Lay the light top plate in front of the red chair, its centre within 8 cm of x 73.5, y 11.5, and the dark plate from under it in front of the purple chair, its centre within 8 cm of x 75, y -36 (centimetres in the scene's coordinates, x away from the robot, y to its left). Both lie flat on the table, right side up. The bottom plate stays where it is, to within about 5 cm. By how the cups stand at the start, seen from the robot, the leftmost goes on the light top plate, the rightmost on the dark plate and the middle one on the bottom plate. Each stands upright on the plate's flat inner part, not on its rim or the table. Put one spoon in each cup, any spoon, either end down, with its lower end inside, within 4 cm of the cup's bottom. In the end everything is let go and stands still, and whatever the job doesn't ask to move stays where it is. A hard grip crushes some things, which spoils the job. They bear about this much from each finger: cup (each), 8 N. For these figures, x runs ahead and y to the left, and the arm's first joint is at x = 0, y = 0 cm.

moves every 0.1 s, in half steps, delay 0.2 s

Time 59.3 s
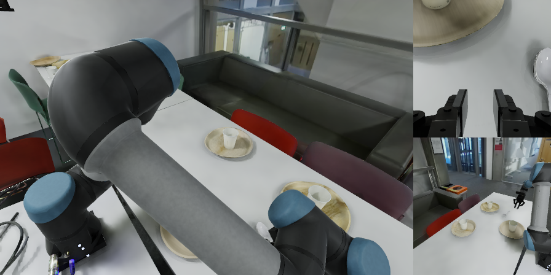C537 R544651325469582549584500554022

hold
hold
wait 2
R510508511
R518516522
R538536547500502500500
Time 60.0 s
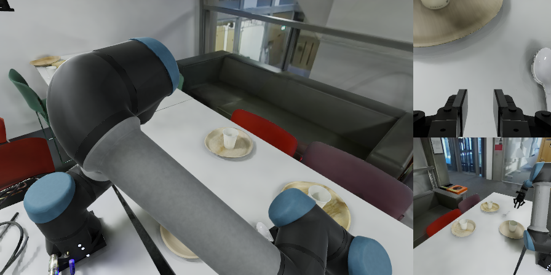C537 R544651325469582549584500554022

R553552567
R565566579
R565568581500502502500
R548554561
R533542545
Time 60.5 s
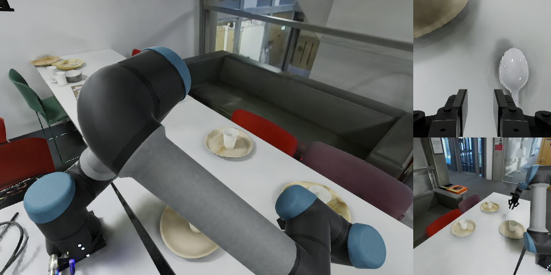C537 R554659337470582549585499553022

R513522520
R505514509
R498508502
R498508502
R498508500
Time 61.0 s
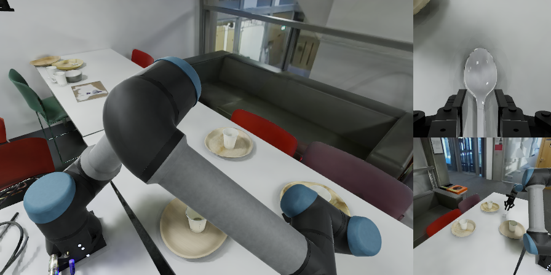C537 R560665344470582549585500552022

R498506500
R498504500
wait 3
R500510500
R500516500
R500530500
R500536500
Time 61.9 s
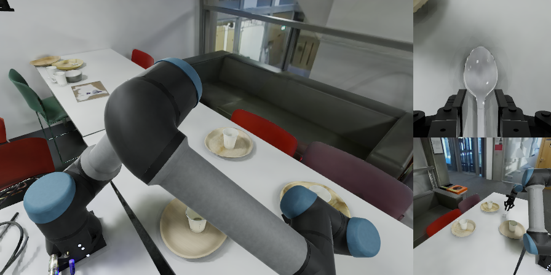C537 R560666344470582549585500552022

R500538500
R498532500
R498522500
R498514500
R500506500
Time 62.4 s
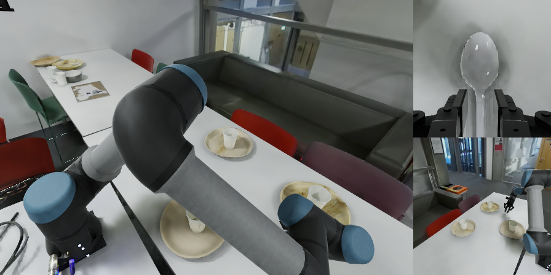C537 R560673344470582549585500552022

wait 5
R500498500
hold
hold
hold
hold
R500498500500498500478
R500498500500498500478
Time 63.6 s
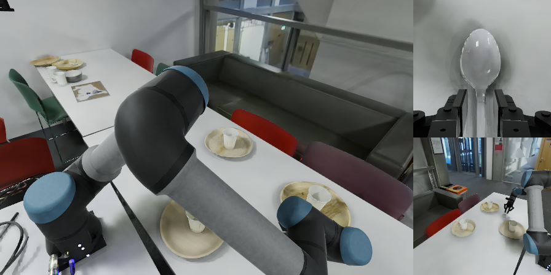C537 R560674344470582549585500552022

R500498500500500500479
R500500500500500500494
R500500500500500500494
R500500500500500500494
hold
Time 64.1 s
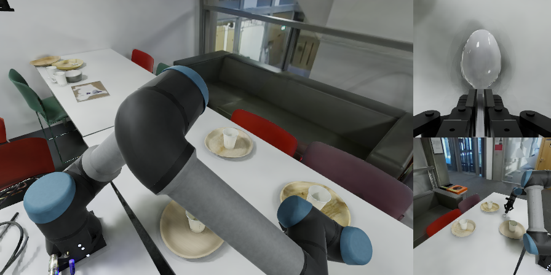C537 R560674344470582549585500553005

hold
R500496500
R500492500
R500476498
R500460498
R490438485
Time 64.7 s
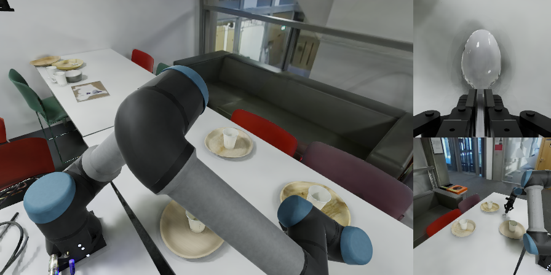C537 R560674344469581549585500552005

R480428473
R459424448
R445428432
R437438423
R438448425
